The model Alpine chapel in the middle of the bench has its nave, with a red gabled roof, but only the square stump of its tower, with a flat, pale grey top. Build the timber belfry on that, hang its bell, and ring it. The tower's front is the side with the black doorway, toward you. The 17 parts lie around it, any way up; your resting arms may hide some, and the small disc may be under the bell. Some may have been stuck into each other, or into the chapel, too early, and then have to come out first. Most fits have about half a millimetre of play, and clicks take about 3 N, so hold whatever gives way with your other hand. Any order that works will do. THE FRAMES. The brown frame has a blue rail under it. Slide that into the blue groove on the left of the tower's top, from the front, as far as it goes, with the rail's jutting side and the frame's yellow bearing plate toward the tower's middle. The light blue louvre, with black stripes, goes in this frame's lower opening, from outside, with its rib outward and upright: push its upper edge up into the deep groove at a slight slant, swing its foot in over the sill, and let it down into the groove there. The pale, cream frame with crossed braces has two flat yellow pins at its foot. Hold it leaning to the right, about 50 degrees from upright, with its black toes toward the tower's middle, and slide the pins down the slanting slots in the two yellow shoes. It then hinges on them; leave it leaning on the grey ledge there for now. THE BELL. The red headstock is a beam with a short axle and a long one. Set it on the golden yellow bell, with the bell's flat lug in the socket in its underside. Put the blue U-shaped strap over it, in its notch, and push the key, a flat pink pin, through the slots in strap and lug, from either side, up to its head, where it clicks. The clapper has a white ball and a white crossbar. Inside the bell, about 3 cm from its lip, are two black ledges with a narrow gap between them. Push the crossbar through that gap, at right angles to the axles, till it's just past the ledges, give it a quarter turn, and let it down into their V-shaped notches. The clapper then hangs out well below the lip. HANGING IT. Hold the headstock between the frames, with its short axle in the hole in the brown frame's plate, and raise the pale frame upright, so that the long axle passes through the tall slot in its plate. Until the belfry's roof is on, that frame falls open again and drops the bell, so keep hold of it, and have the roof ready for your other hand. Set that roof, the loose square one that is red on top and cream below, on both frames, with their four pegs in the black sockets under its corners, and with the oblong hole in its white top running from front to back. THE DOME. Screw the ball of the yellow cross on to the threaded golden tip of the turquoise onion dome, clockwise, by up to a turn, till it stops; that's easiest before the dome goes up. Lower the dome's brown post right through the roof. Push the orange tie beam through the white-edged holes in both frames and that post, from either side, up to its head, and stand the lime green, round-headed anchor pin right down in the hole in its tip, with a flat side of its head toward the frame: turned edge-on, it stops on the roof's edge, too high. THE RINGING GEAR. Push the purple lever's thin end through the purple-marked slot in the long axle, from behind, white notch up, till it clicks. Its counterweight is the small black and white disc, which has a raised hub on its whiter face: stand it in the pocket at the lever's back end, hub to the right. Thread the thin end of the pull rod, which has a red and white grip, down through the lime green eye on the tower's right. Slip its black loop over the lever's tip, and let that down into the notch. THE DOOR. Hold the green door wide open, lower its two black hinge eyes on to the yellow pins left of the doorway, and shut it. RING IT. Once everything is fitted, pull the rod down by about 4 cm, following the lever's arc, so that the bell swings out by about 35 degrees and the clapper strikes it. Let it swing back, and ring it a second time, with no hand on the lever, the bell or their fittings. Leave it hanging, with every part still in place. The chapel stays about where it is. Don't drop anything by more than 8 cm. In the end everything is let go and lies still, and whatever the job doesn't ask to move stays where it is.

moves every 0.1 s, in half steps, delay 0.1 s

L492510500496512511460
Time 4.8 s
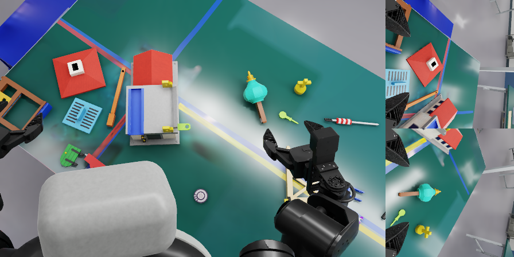C572 R556726325482557581598500521093e537718208 L391725338526556579595502467093e390718219

L482520502492524522460
L474528501489528527460
L473528499489528527469
L473528499491528526485
L473528499491528526493
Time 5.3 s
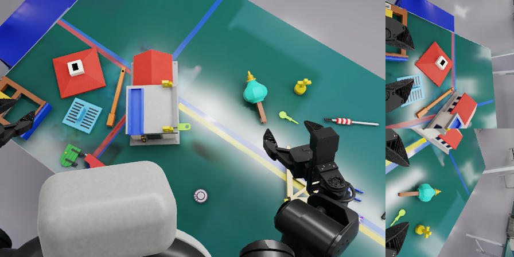C572 R556726325482557581598500521093e537718208 L387731339531567568582517446045e375711220

L471528500489526527500
L471528500489526527500
L475528499489528527500
L475528499489528527500
L473528499489528527500
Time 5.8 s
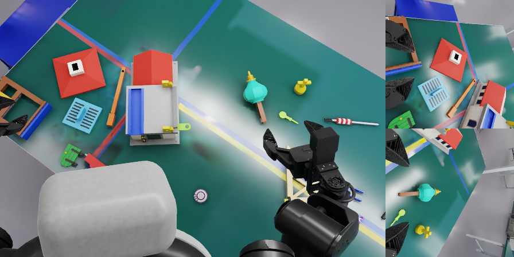C572 R556726325482557581598500521093e537718208 L381737339529579555561529426043e360701223

L473528499489528527500
L473528499489528527500
L475528499491528526500
L473530497491528526500
L473530497489528527500
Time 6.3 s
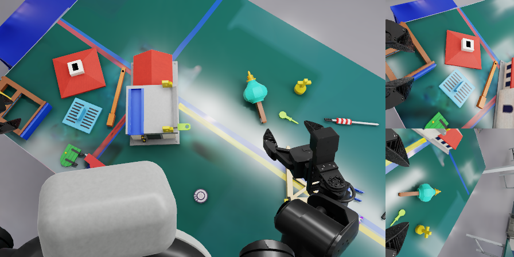C572 R556726325482557581598500521093e537718208 L375743339522588542533534412043e349690229

L473528499489528527500
L473526499489528527500
L473526499489528527500
L473526499489528527500
L473526499489528527500
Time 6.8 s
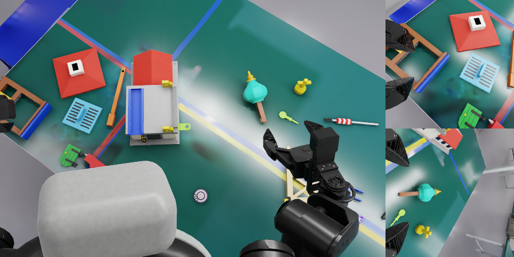C572 R556726325482557581598500521093e537718208 L368750339508596528499529404043e342678238

L473526499491528528500
L474524501491528528500
L476526501489528527500
L472524502489528527500
L471524500491528526500
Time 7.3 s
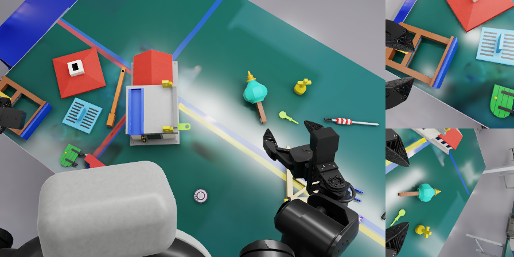C572 R556726325482557581598500521093e537718208 L363755340493597521473519406043e339670247

L474524501491528526500
L476524501491526524500
L488516500495516513500
L492516502496510509500
L491516504496508509500
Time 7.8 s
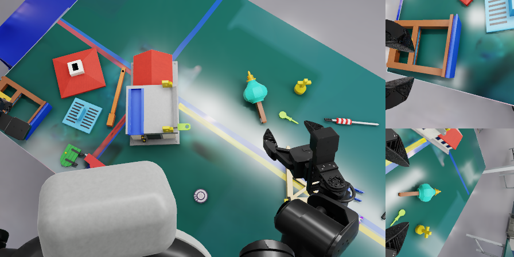C572 R556726325482557581598500521093e537718208 L358759340480596518453507412043e340670251

L494518501497508507500
L494514501499506504500
L494512501497506505500
L494512501497506507500
L495512503499506506500
